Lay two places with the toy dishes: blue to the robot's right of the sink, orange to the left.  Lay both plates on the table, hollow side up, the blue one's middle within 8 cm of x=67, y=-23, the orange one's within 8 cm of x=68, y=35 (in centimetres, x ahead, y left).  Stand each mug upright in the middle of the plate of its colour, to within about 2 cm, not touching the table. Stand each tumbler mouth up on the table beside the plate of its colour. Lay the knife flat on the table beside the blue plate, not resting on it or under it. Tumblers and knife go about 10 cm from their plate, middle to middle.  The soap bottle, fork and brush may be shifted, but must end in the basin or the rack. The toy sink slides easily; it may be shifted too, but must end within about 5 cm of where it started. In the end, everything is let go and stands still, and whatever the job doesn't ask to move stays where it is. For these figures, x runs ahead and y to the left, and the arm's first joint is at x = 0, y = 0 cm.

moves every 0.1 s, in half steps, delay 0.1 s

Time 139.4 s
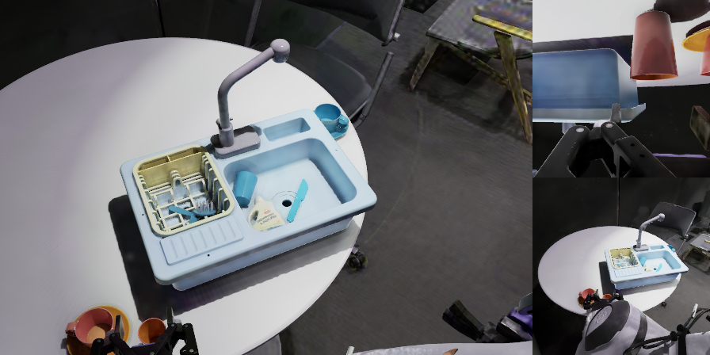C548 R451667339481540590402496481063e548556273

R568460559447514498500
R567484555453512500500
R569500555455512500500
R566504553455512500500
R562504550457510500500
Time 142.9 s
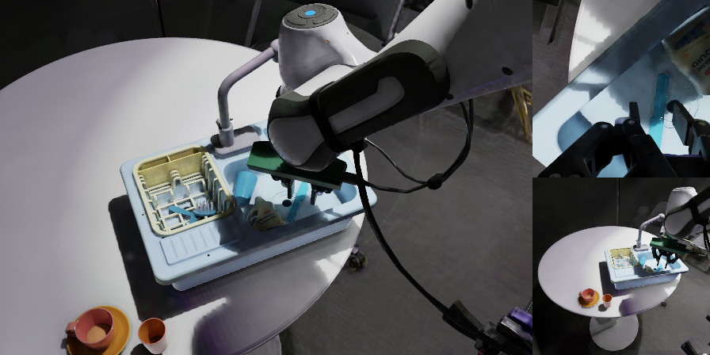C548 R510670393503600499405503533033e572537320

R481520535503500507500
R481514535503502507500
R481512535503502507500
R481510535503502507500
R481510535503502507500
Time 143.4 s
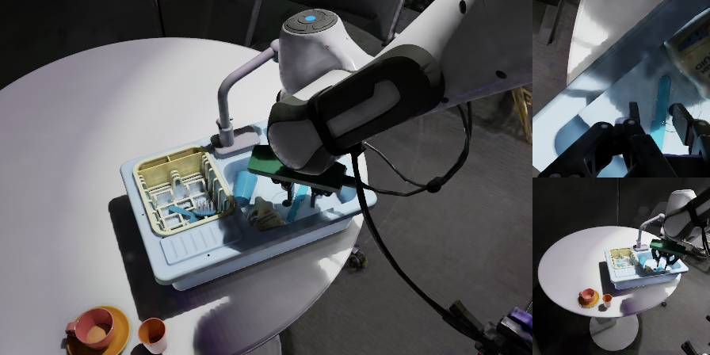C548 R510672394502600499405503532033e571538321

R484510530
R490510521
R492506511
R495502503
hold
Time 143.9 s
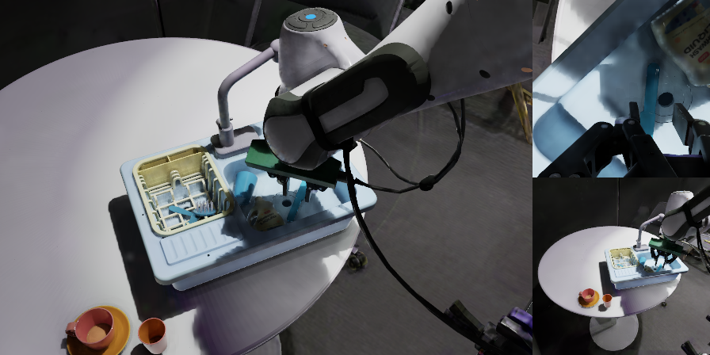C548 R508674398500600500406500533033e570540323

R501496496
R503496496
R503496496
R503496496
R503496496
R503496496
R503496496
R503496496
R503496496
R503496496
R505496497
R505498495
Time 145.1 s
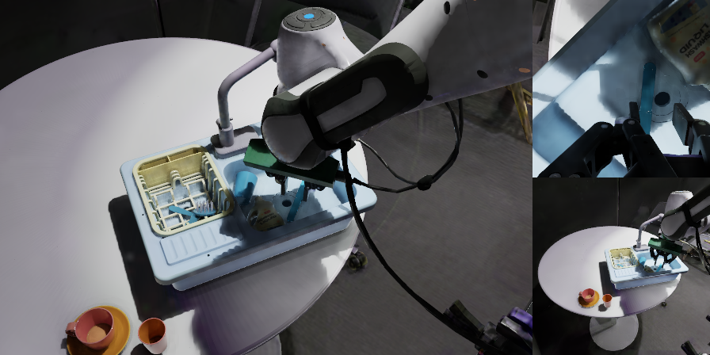C548 R507673398500600500406500533033e569541323

R505500495
R505500495
R505500497
hold
hold
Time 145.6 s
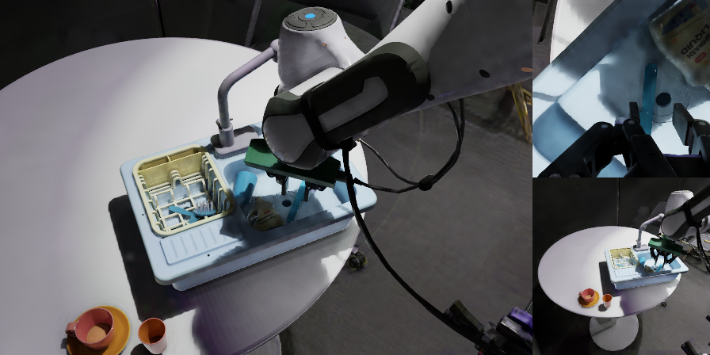C548 R507673398500600500406500533033e570540323

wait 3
R500512500
R500522498
R500528500
R498526502
R493528505
R491530506
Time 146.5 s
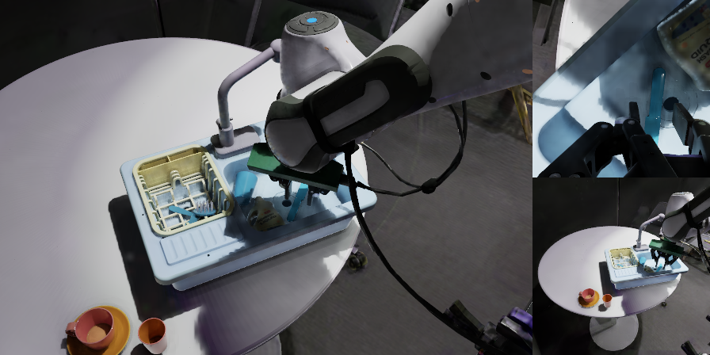C548 R509675396501600499406501533033e570540323

R488534508
R488536508
R488534508
R488528508
R486522510
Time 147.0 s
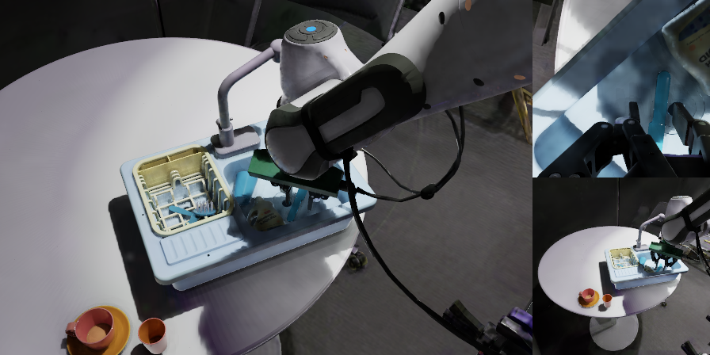C548 R509678396501600499406501533033e569541324

R486518510
R486516510
R486516510
R486516510
R488514508
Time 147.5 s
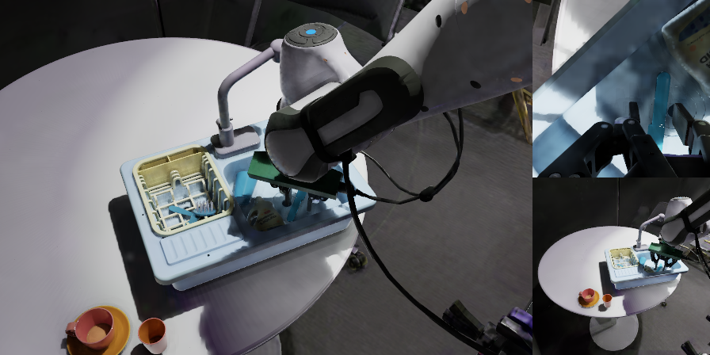C548 R509679396501600499406501533033e568542324

R493510507
R495504507
R495500507
R497498506
R497500504
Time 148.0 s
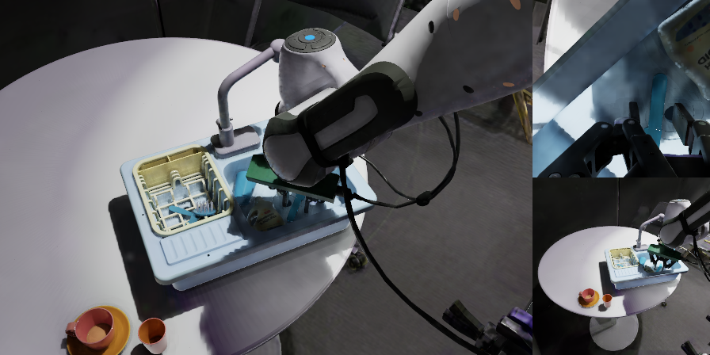C548 R508680397500600500406500533033e567543324

hold
hold
hold
hold
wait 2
R502498498498498498466
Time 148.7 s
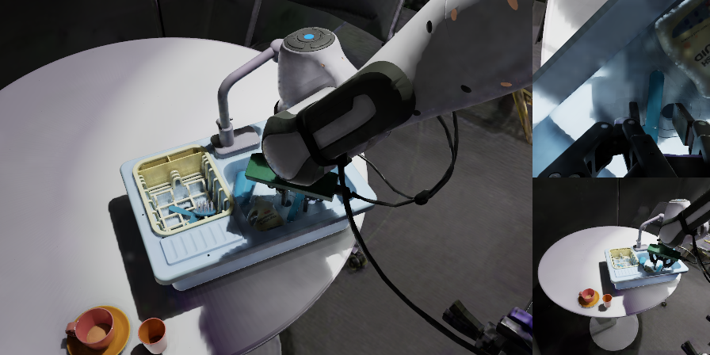C548 R507680397500600500406500533033e567543325

R502498498498498498466
R502500498498500498469
R503500496498500498478
R503500496500500498486
R503500496500500498486
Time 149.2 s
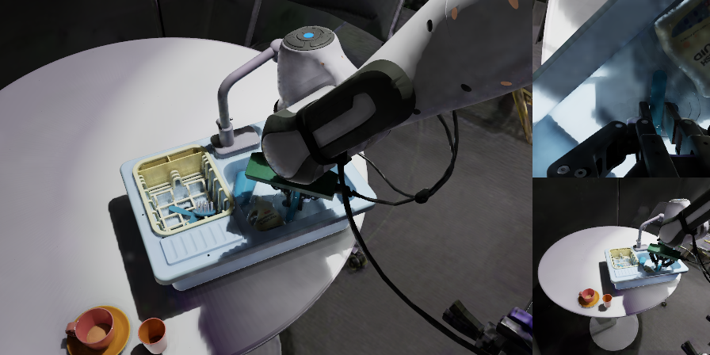C548 R507680398500600500405500533014e567543325

R502500498500500498486
hold
hold
hold
hold
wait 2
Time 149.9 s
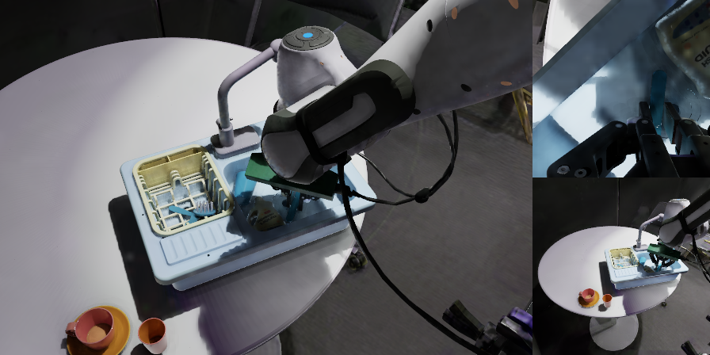C548 R508680397500600500405500532014e567543325

hold
hold
R500468500
R500434500
R500394502503502507490
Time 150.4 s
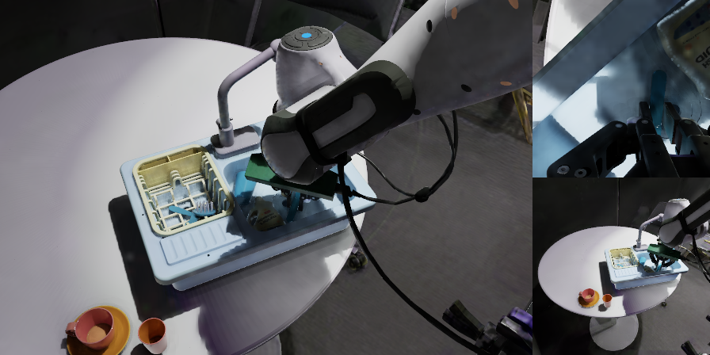C548 R508680397501600500405501532014e568542324

R502360502504502513490
R516360521507502520490
R534376537506500521490
R553418554504498521490
R561454564503498519490
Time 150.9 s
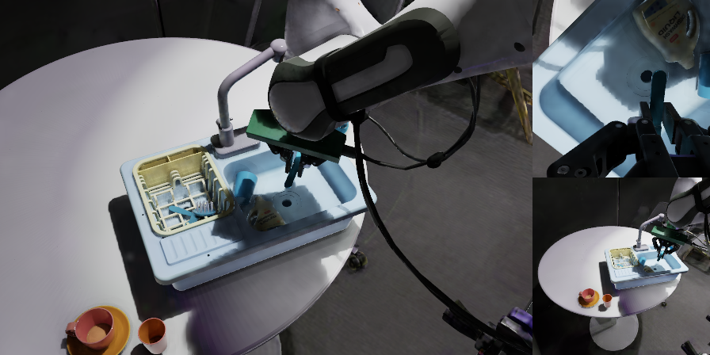C548 R507660403494600504406493533014e575536320

R560478572503496519490
R551490578505496519490
R539492586506496521490
R530496593508496522490
R520500601508496522490
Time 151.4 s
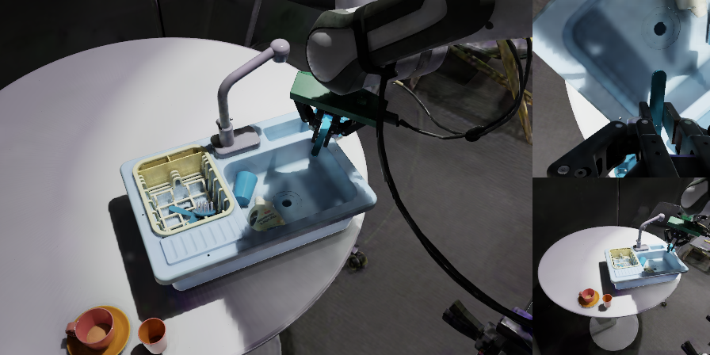C548 R519655416486599504407485533014e581534324

R513504608510496522490
R508506611510496522490
R501510616511496520490
R497512617511496520490
R492514621511498520490
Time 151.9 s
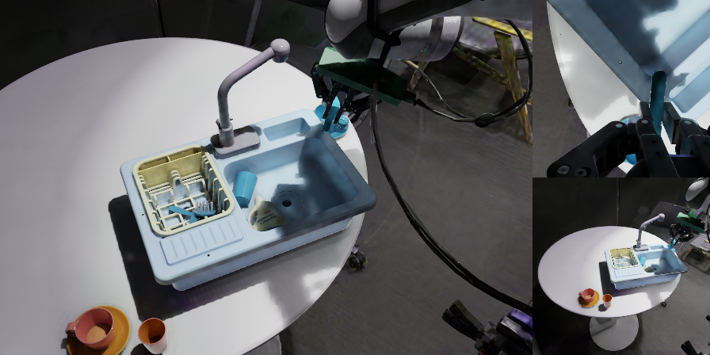C548 R524656432476597506408476531014e582539332

R486518621511498520490
R482520623511498520490
R478522622511496520490
R474524621509496520490
R470524621509498520490
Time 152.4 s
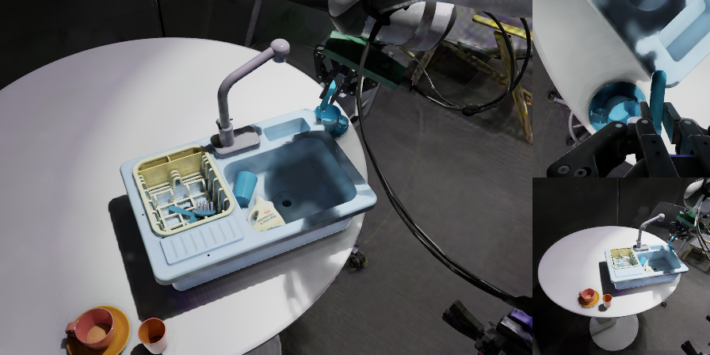C548 R523660450468594510411467530014e581548343

R468524620509498520490
R465532615507496520490
R465538612507496520490
R467538602507496518490
R469552592507498516490
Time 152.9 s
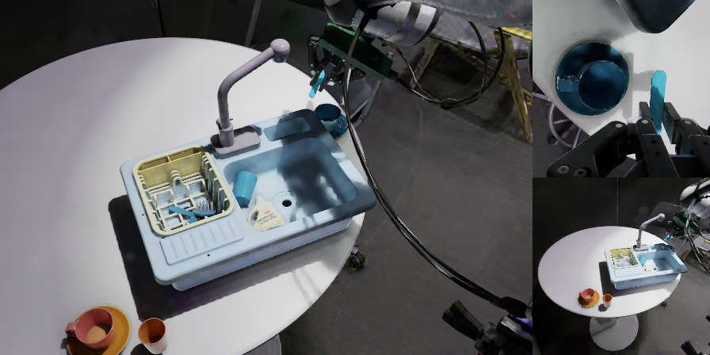C548 R519666466461591512413459529014e580562355

R469560582506498513490
R471558570506498511490
R475556558504498509490
R480546551504498509490
R484536544504500509490
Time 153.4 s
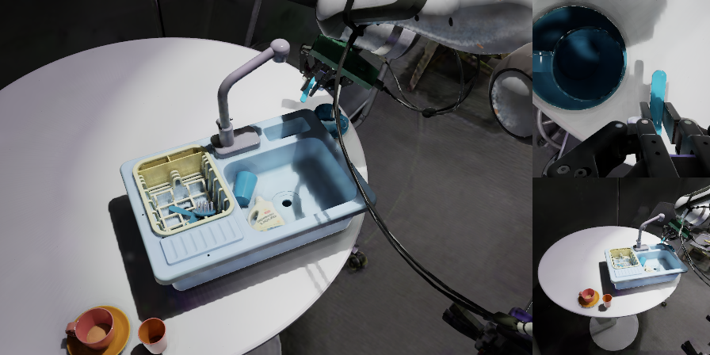C548 R516678475459590512414457528014e579579362

R487526540504500509490
R490516535505500507490
R493512529503500507490
R495508526503502507490
R498508524503502507490
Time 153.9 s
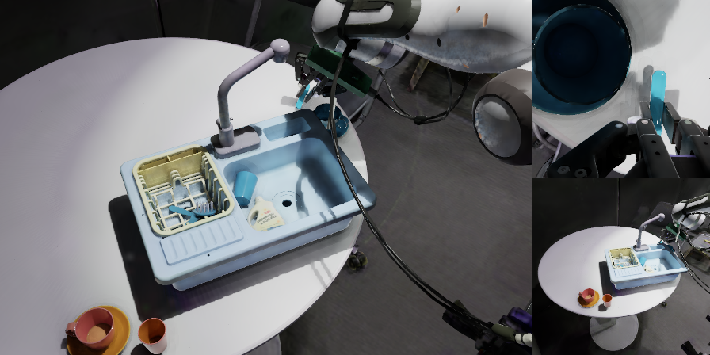C548 R514685478458590512414456526014e579588364

R498510522503502507490
R498510520503502507490
R499506518503502507490
R499500518503502507490
R499494518503502507490
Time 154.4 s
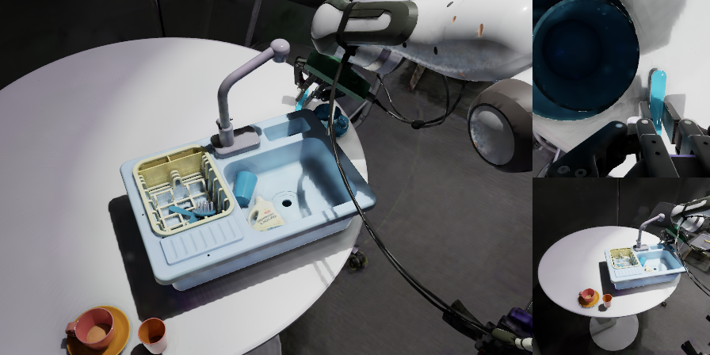C548 R514688479458590512414456526014e579592365

R499490518503502507490
R501490518503502507490
R501490516503502507490
R501492514503502505490
R500496510
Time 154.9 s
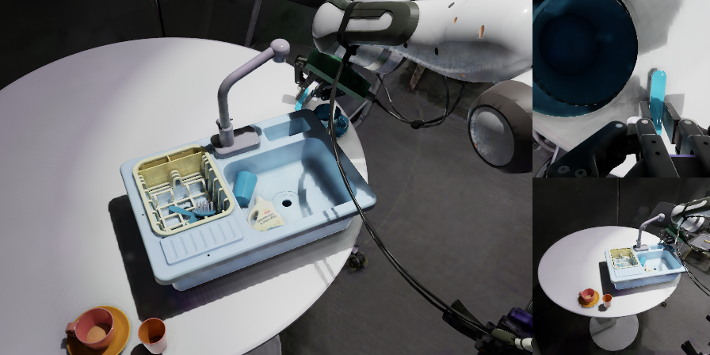C548 R514688480457589513415455527014e579593365

R497498506
R495500503
R496502501
hold
hold
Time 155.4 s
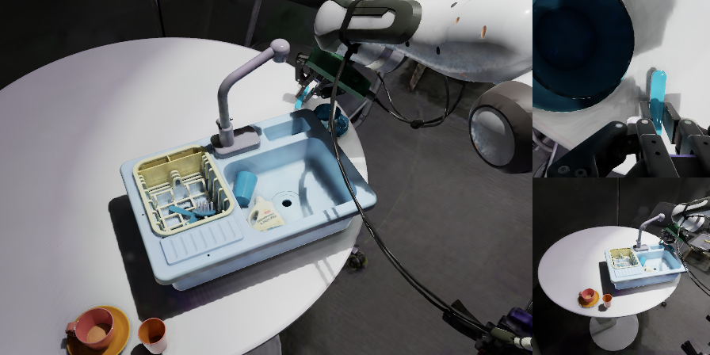C548 R514687481455588513416453527014e580593366

hold
hold
hold
hold
hold
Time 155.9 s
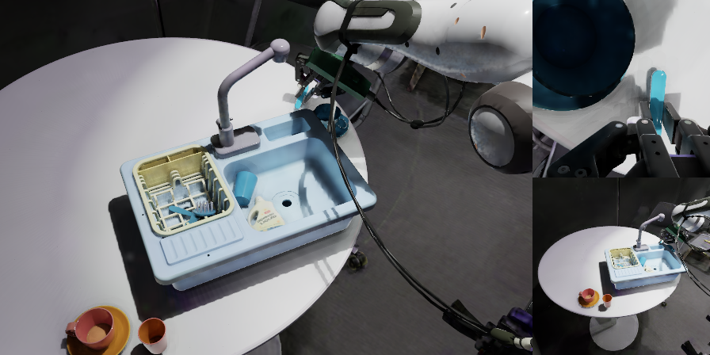C548 R514687481455588514416453526014e580594366

hold
hold
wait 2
R502500498500500500514
R502500498500500500512
R502500498500500500512
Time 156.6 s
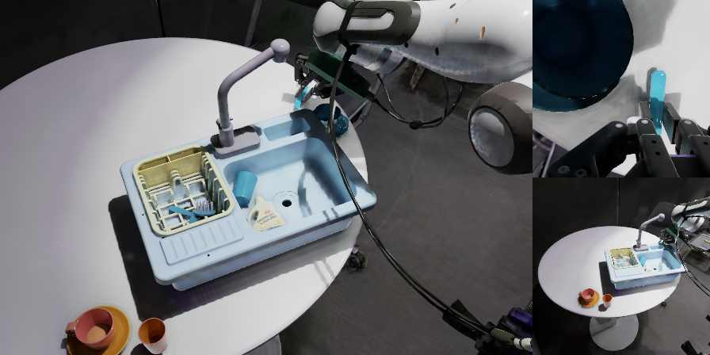C548 R513687481455588514416453526017e580594366

R502500498498500500505
hold
hold
hold
hold
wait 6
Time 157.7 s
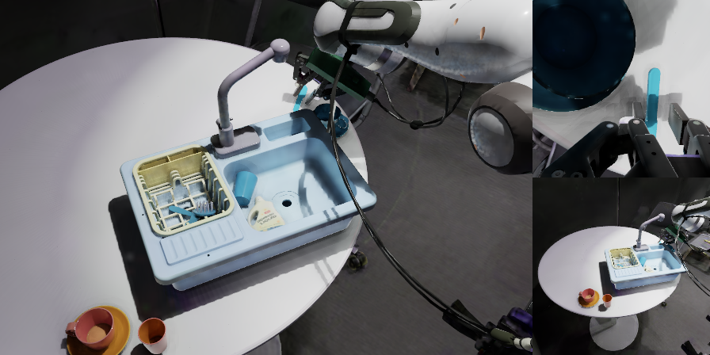C548 R514687481455588514416453526026e580594366

hold
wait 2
R502464498
R505432493
R523406464500498500500
R544394429498494498500
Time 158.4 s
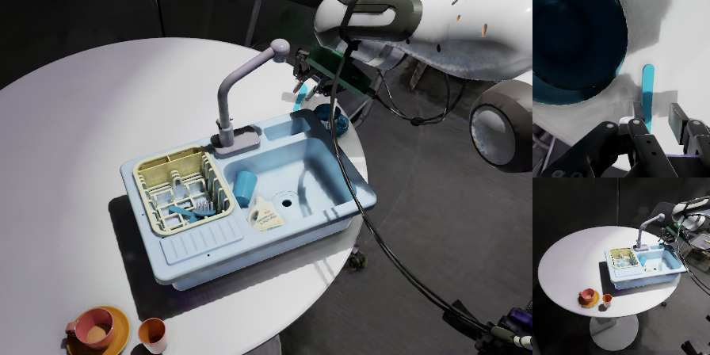C548 R514684482455588514416453526026e580590365

R564392396496492497500
R576394374497490495500
R563426390499492496500
R552442385499492496500
R541456386501492496500
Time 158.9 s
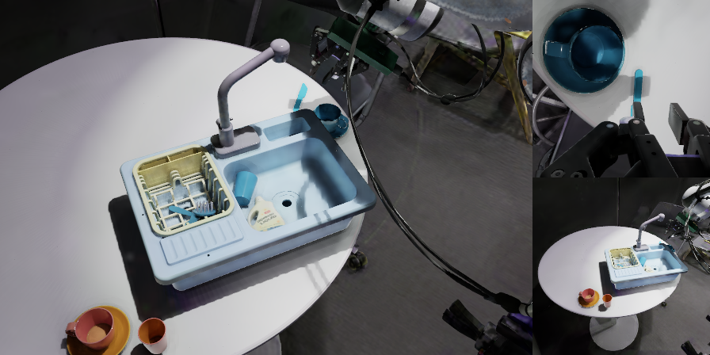C548 R522666472455589511415454524026e584567359

R535464388502492498500
R524470382502492498500
R513474374502492498500
R507478373504492499500
R497484371505490497500
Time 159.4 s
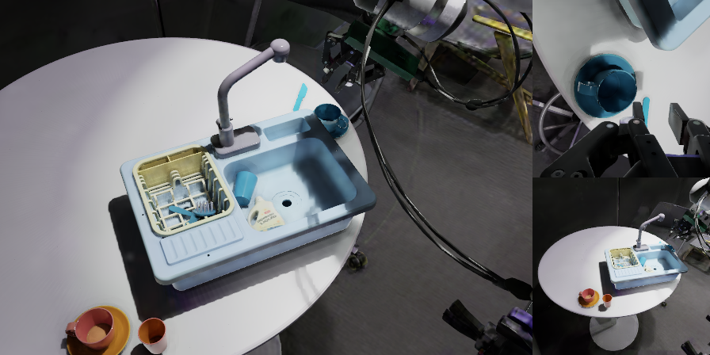C548 R526660457455589508414455522026e586552350

R491488370505490497500
R487490372505490497500
R480490374505490497500
R475490380507490497500
R471490383507490495500
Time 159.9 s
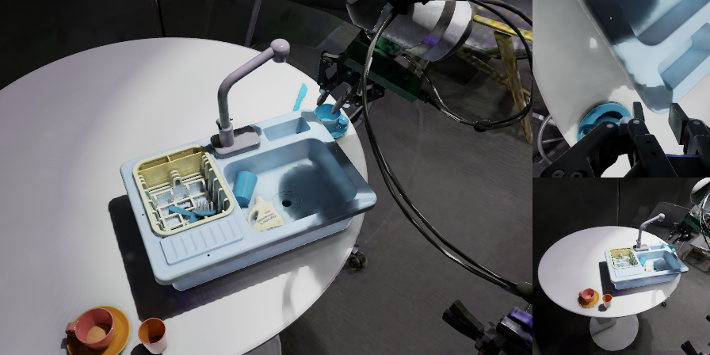C548 R522658439455589504412455519026e587542340

R463490390507490495500
R457490392507490497500
R451490400505492497500
R446492407505494497512
R441492414505496497512
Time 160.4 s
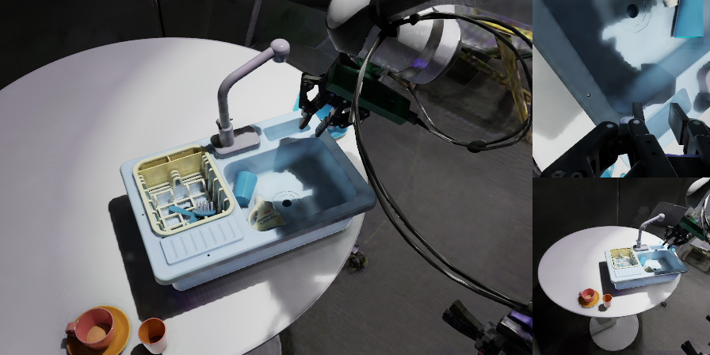C548 R512657422456590501411456512027e586537333

R436492419505496497511
R433496425505496495513
R431500430505496495511
R438502440505496495511
R449522456507498495505
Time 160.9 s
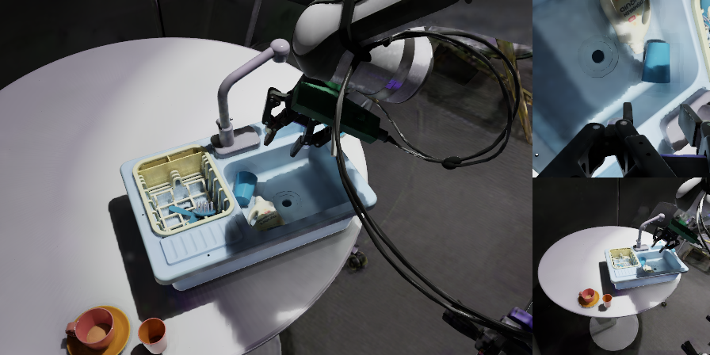C548 R498656409456590499410457509047e582536328

R460538474507498495500
R470550486507500495500
R483544495507500495500
R482542501507500497500
R481534505506500499500
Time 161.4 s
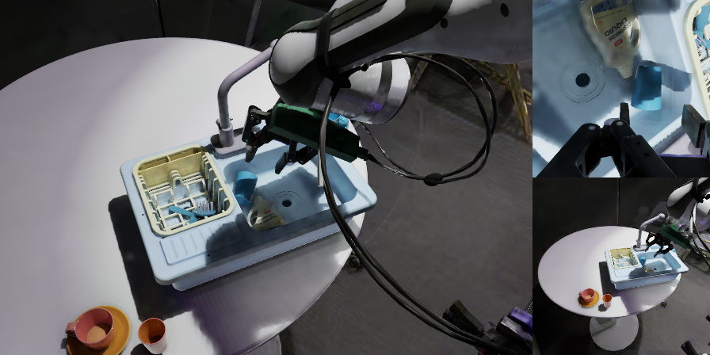C548 R492661404458591498410458508049e579538329

R479532504
R479530502
R481528503
R481524503
R481524503
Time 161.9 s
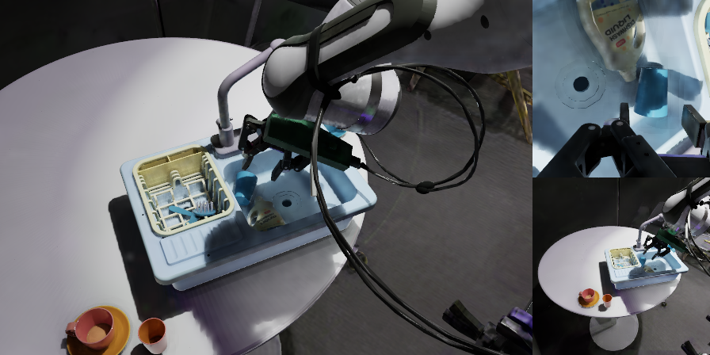C548 R490666404458591498409458508049e576541331

R482522501
R484518501
R486512499
R488508500
R488506500
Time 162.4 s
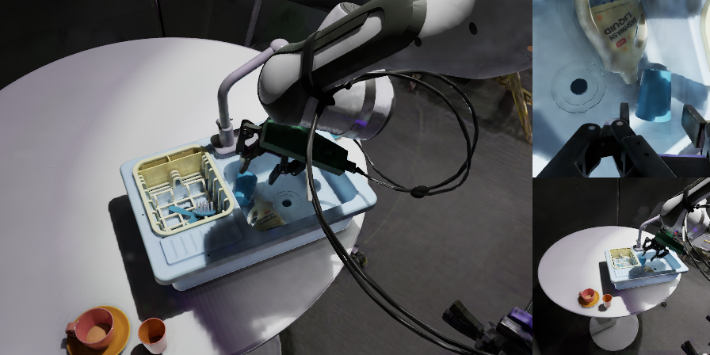C548 R489669405458591498409458508049e575542332

R488504500
R490504500
R492504499
R496504497
hold
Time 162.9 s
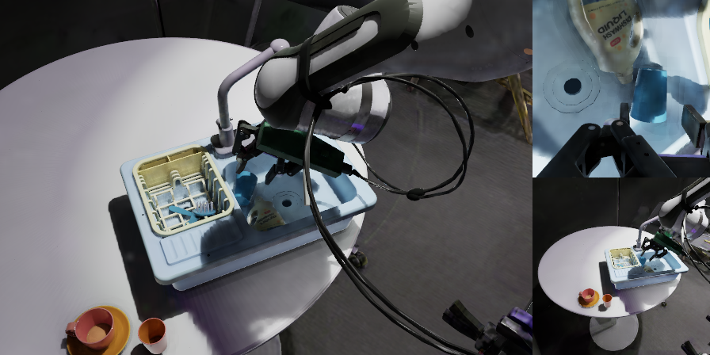C548 R487669405457590500410457507049e575543333

R504502499
R504500499
R504500499
R504500499
R504500499
R504500499
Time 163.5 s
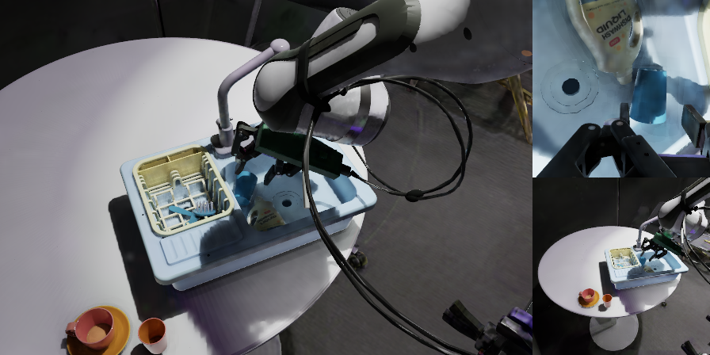C548 R487669405457590501410457506049e574543333

R504500499
R504500499
R504500499
R504500499
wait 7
R496508499
R490518498500502500500
R490518498
R486526499
R482530499
R478532500
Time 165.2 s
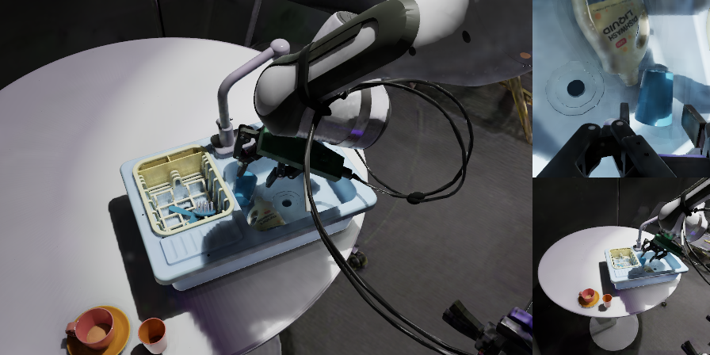C548 R488671405458591501409458506049e574543333

R478526500
R475524502
R473522503498504502500
R471524505
R468524506
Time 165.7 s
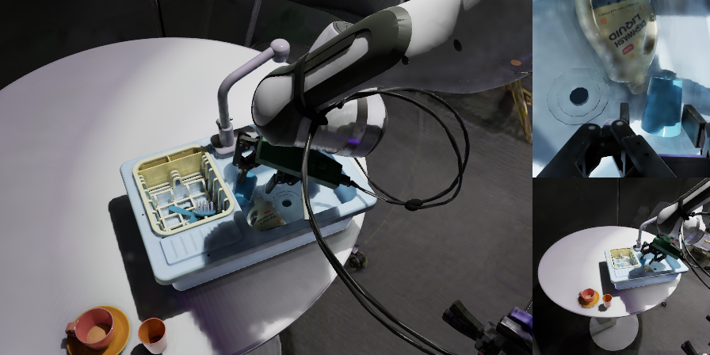C548 R488674404459591501409459507049e573545334

R470522509
R474520507
R476518508
R478516508
R478514508
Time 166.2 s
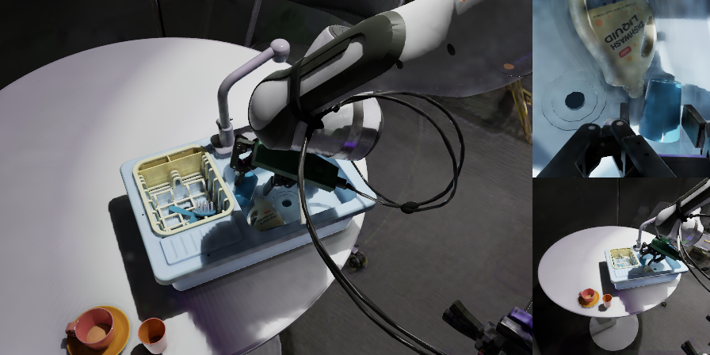C548 R486676403459591501409459507049e572546334

R480514509
R480512507
R485508505
R489502504
R494496501
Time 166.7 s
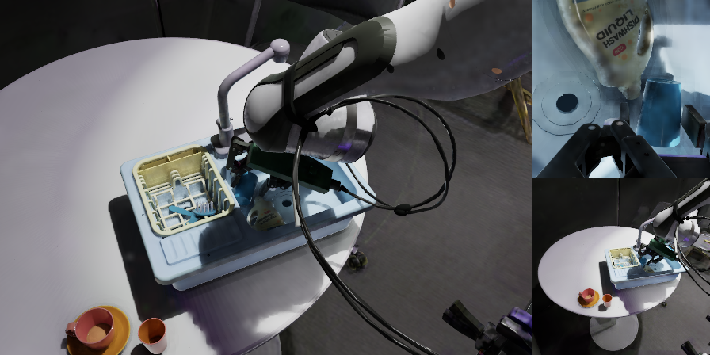C548 R484678404459591501409459508049e571548336

R498494500
R501496496
R503496496
R503498496
R503498496
R505498497
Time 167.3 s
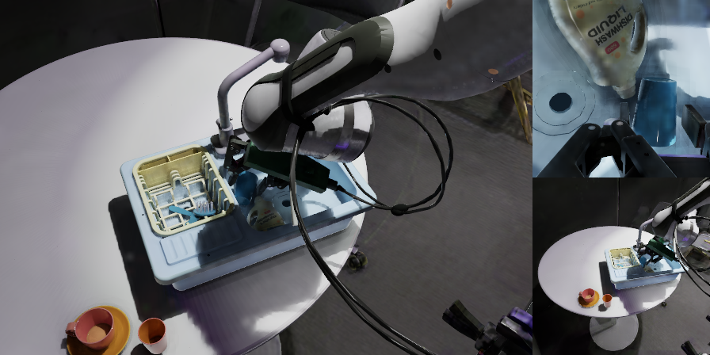C548 R483678405458591501410458509049e570548336

R505498497
R505498497
R505498497
R505498497
R505498497
R505498497
R505498497
R505498497
R505498497
R502496498
R502496498
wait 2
R500502500500498500460
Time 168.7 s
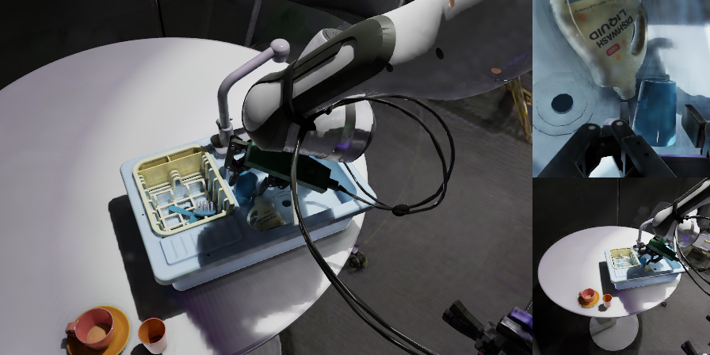C548 R484677404458591501410458509049e571548336

R500502500500498500460
R500502502500500500460
R500502502500500500461
R500502502500500500461
R500502502500500500461
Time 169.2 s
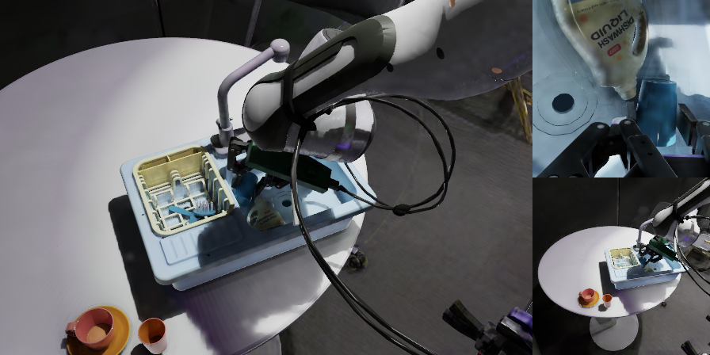C548 R484677404458591501410458508038e571547335

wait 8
R504470499
R511438496502498500490
R515404495511490506490
R522376492519482510490
R541380499526472513490
R558394507530468514490
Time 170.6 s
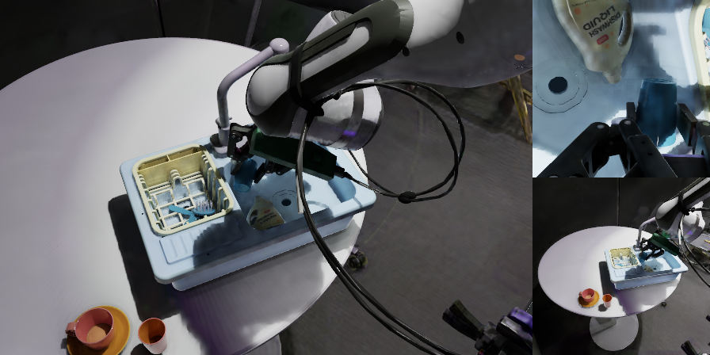C548 R484667406455589504411455501038e575543333

R577430522532468514490
R589460535532470512490
R579480533527476509490
R579488537527476509490
R574486538529476509490
